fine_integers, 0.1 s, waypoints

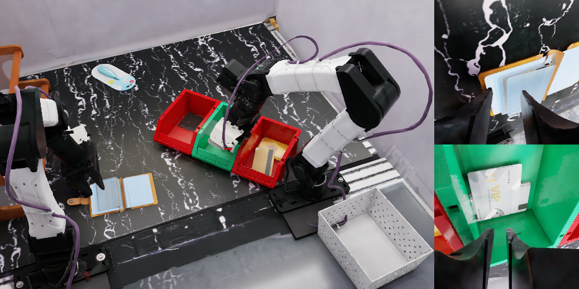R 222 -200 78, 24 20 -95, 72 62 31, 15. L 207 200 23, -7 -36 -93, -13 -92 36, 31. Camera -579 169 964, 63 -24 -74, -36 -93 0
22211,-19951,7767,12324,27109,4332,1523,20698,19983,2349,27670,-1930,-617,3087

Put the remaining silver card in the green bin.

22178,-19756,10636,12227,27119,4375,1500,20610,19951,1569,27889,-1929,-512,2964
